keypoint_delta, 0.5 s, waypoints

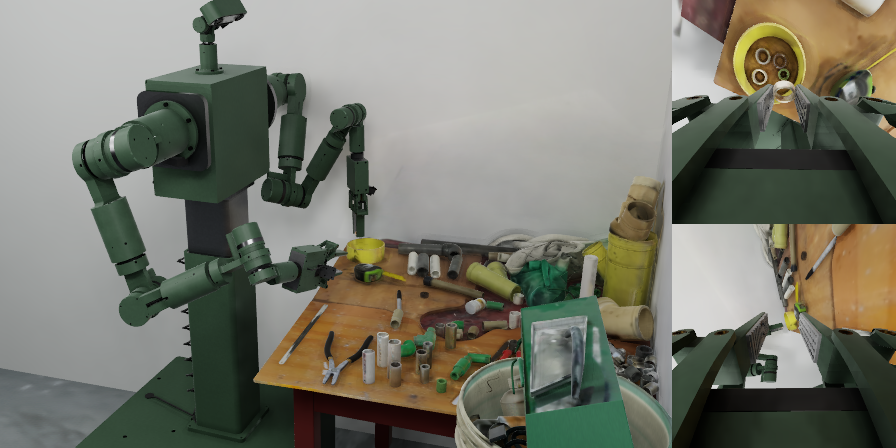R 6 711 1681, 44 27 85, -26 95 -17, 39. L 66 782 2089, 3 100 -5, 24 -5 -97, 26. Camera 871, 0 34 94, 100 0 0

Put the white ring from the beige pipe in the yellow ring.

R492499498502495501500504499 L499502512493502517489498501
